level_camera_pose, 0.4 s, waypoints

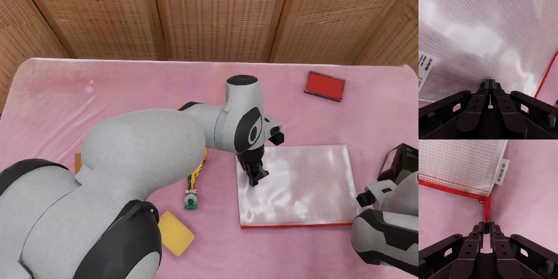R 433 843 47, 6 97 -24, 97 0 26, 9. L 129 849 214, 17 87 -47, 49 -49 -72, 1. Camera 874, 0 93 37, 100 0 0
R608711262506597476597500526009 L532712303517587453549451428001

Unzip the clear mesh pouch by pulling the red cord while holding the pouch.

R609712262506597475597501526000 L532715305518587454550452428000
